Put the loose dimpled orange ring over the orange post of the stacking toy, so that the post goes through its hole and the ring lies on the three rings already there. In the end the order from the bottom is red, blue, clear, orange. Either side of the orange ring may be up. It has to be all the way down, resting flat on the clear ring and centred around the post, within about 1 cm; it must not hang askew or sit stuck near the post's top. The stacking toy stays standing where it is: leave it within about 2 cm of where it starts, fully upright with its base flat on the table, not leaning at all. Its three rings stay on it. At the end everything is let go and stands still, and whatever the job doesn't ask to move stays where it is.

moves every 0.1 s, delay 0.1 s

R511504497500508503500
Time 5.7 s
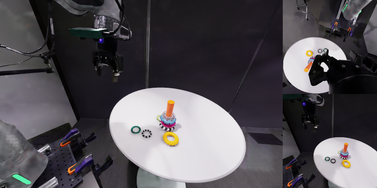C529 R465543355485598487414494550088e377457296

R522509494501515505500
R532513492501522507500
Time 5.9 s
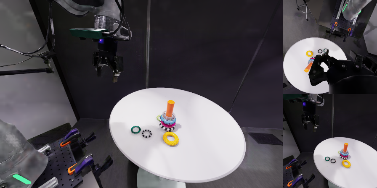C529 R466544354484598488416493554088e378456297

R539515493502526509500
R541517495502528509500
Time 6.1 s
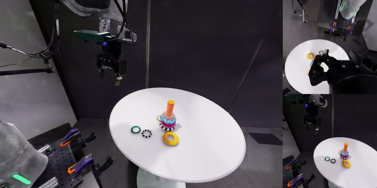C529 R471546351479597491423489563088e382456300

R542518497501528509500
R541518497501528509500
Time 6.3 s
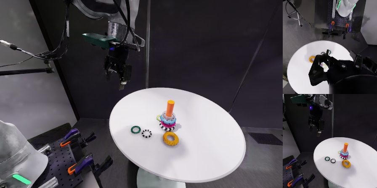C529 R476549349474596495433485573088e388456303

R541518498501528509500
R540518497501528509500
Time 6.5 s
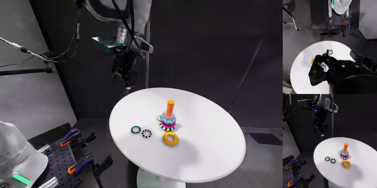C529 R481552348469595500444482581088e393457307

R540518496501528510500
R539519496501528510500
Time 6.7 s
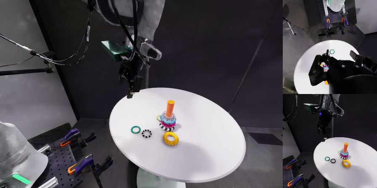C529 R486556347466594505457480588088e399458310

R538519495501527510500
R537520495501527510500
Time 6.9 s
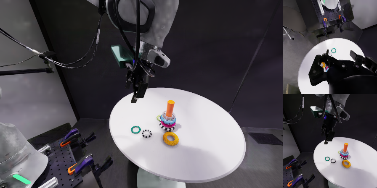C529 R492559346463592511470477593088e405459312

R536520495501527511500
R536520495501527511500
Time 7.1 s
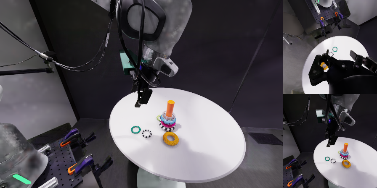C529 R496563344461591516484476596088e411461315

R536520495501527511500
R536521495501527511500
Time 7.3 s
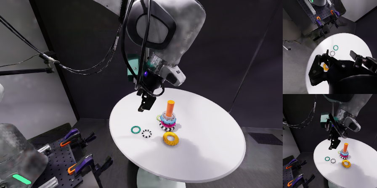C529 R501566343459589522498474597088e416464316

R536521495501527511500
R536522494501527511500
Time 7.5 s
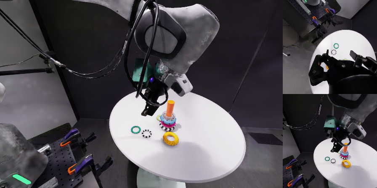C529 R506570342459587529512474596088e422467318

R535522494501527511500
R535523495501527511500
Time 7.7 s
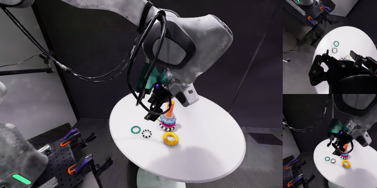C529 R510574340459585535526474593088e427470318

R535523495501527511500
R535524495501527511500
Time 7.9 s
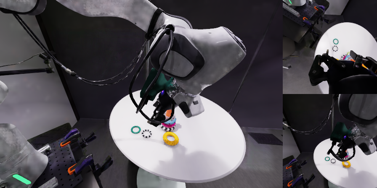C529 R515578339461583541539475589088e432473318

R534524495501527511500
R534525495502527510500
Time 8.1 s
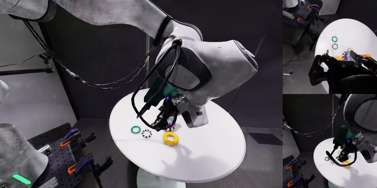C529 R519583338463581546552477582088e436476318

R534525495502527510500
R534527495501527510500
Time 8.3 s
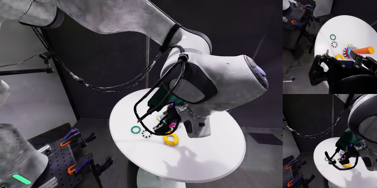C529 R523587337465578552563479574088e440480318

R535528495501527510500
R536530496501528509500
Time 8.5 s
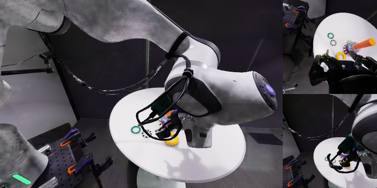C529 R527591336469576557574482565088e443483317

R536531496501528509500
R535532497501528509500
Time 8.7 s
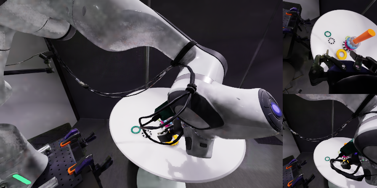C529 R531596335474575561583485554088e446486317

R534532498501528509500
R526522499500520507500
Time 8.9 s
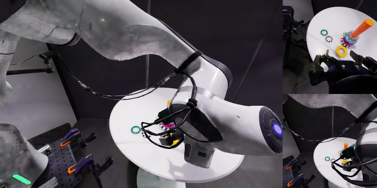C529 R535601334479573565590488543088e448489316

R523521501501518506500
R522519503501518505500
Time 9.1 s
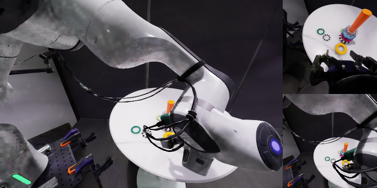C529 R537604334482573566593492535088e450492316

R522518504501518505500
R517514503501513504500
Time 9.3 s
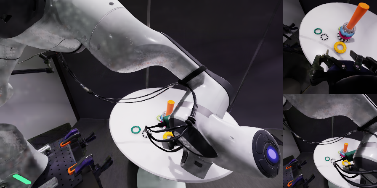C529 R539607334486573567596494527088e451493316

R514512504501512504500
R513511505501511503500
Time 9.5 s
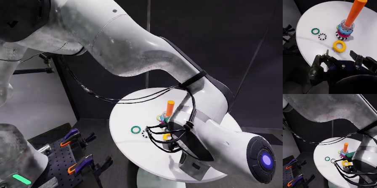C529 R540610334487572568597496523088e452495317

R512510505502511503500
R510510505502511503500
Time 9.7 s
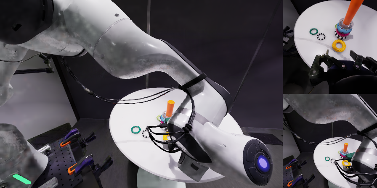C529 R541611335489572568598497519088e452495317

R509509504502510503500
R508509504501510502500
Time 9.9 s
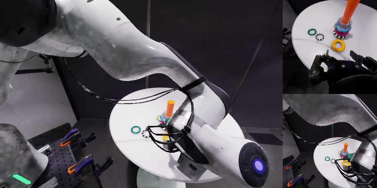C529 R542613335491572569599498515088e453496317

R507509504501510502500
R506506504501508502500
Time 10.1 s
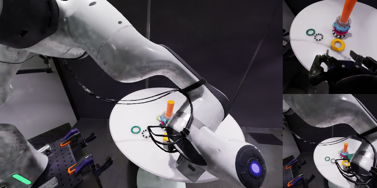C529 R543614335493572569599499512088e453497317

R504504503501506502500
R504501503501505501500
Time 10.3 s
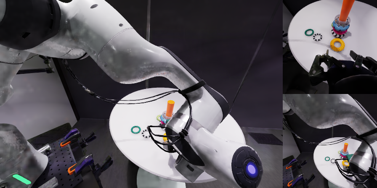C529 R543615336493572569599500510088e453497317

R504500502501504501500
R504500502501504500500
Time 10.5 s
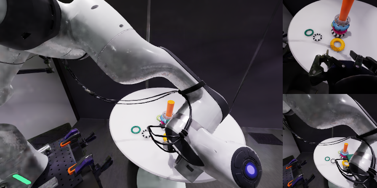C529 R543615336493572569600500510088e453497317

R503500502501504500500
R502500502501503500500
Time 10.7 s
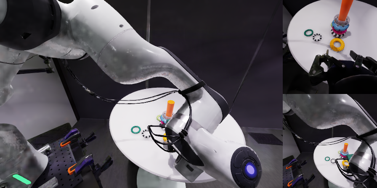C529 R544615336494572570600500508088e453497317

hold
hold
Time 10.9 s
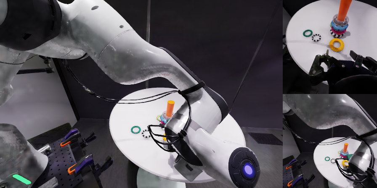C529 R544615336495571570600500507088e453497317

R500498500
R500498500
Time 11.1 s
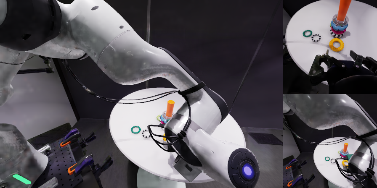C529 R544616336495571570600500507088e453497317

R499498500
R499498501
R499498501
R499498501
R499498500
R498502509
R497507519
R496514526
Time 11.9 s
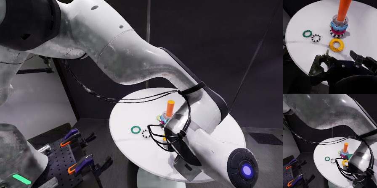C529 R544616338496571571600500506088e453497317

R496518528
R497516521
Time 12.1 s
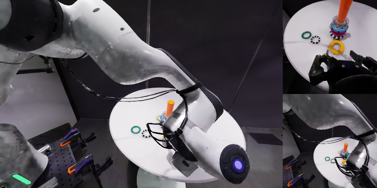C529 R543617342496570571600499506088e453497318

R498518516
R500519512
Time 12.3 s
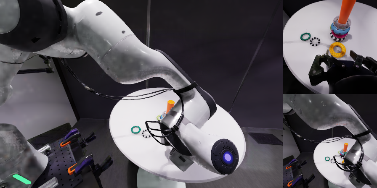C529 R543619346496570571600499506088e453497319

R501519508
R501519507
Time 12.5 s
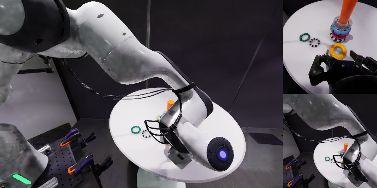C529 R542620347496570571600500506088e453498320

R502519506
R503517506
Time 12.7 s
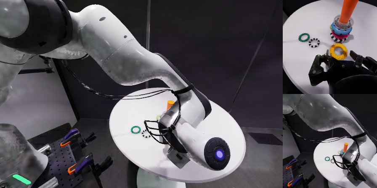C529 R542622348496570571600500506088e454499320

R503517505
R504517505
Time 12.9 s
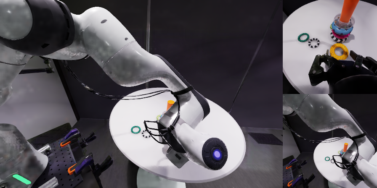C529 R542623349496570571600500505088e454499321

R504516504
R505515503
